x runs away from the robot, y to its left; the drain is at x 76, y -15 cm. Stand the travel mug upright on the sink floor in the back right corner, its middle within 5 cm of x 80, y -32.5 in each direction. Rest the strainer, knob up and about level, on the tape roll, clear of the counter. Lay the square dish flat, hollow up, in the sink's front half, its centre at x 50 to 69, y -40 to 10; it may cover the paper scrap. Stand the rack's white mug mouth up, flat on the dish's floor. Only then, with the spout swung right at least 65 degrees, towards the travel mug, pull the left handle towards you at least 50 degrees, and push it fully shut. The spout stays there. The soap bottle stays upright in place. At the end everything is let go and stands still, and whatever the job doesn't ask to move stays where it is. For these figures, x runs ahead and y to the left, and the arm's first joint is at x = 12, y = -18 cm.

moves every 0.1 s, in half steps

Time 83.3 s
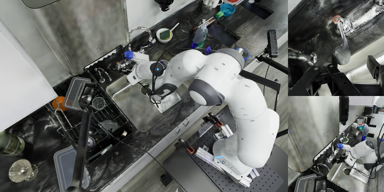C563 R470747420446572544584552518051e563633339

R494504502
R495504504
R497504503
R497504503
R497504503
R495504504
R497502503
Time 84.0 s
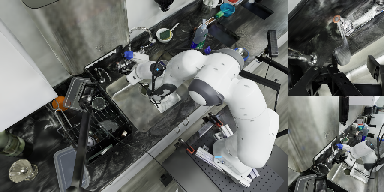C563 R470747420446572544584552518051e562633340

hold
hold
hold
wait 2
R492486507
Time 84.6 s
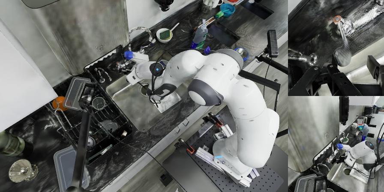C563 R469747420446572544583552518051e562633340

R482472515499502503500
R469466514492510507494
R461468509484518513494
R452480499477524518500
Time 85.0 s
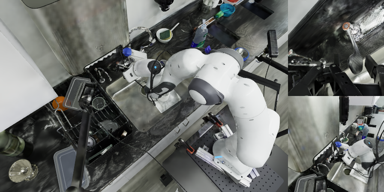C563 R465743422444570544581557512045e562634341

R448490492472528522500
R440490495471532524500
R431492499470532527500
R429492506470534527500
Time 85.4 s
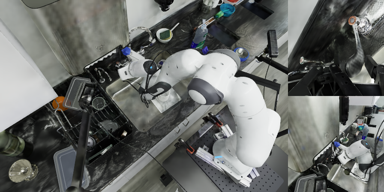C563 R459742420443570543575566494045e562635341

R430494514470534527500
R433494522471532524500
R435496527472530522500
R443496529476526520505
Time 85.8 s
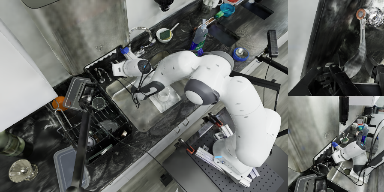C563 R449742422441568543563572471046e559640343

R448496531479524517505
R462498523485516512500
R476500516490510506500
R485500510494504502500
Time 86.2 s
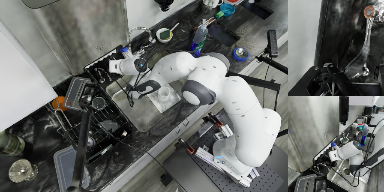C563 R445742424440567543556574463050e558643345

R490500506
R490500506
R490500506
R490500506
R490500506
R500494500496502500509
R508488493496502500509
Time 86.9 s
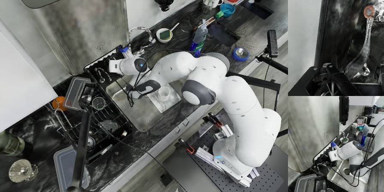C563 R445742424440567543555574462052e558643345

R519476484496502500518
R533466474496502500511
R557460459496502500517
R580460441495502498509
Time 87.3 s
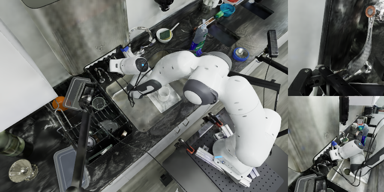C563 R446738423439566544554575462075e559640343

R606470424496500495512
R625480413496500495500
R623488413496502495506
R614492419496502495500
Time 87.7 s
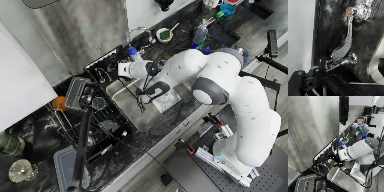C563 R458736415438566543554575462084e564631339

R584492439496502495500
R559490458496502495500
R537490475
R527490481
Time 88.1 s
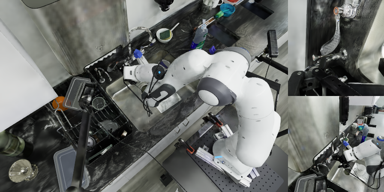C563 R464736410439567543554575461084e567627337

R522492485
R520494486
R517494489
R512494491
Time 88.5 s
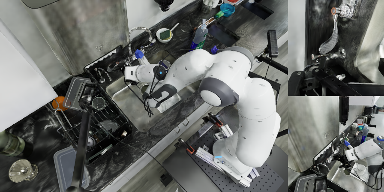C563 R466735409439567543554574460084e568625336

R507496495
hold
hold
R500504504
